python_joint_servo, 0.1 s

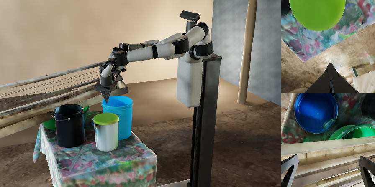R joints 18 76 34 -139 -9 -7 -77, 430 -255 272, 33 19 -92, 78 50 38, 89. L joints -78 35 -69 -65 -5 -10 -78, 543 206 310, 1 -1 -100, -87 49 -1, 0. Camera 880 1716 912, -30 -89 -34, -95 32 0
right.servo_j([0.322, 1.326, 0.601, -2.427, -0.163, -0.119, -1.336])
right.gripper.move(0.089)
left.servo_j([-1.356, 0.618, -1.205, -1.136, -0.081, -0.177, -1.368])
left.gripper.move(0.000)

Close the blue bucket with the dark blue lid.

right.servo_j([0.249, 1.348, 0.384, -2.422, -0.258, -0.045, -1.316])
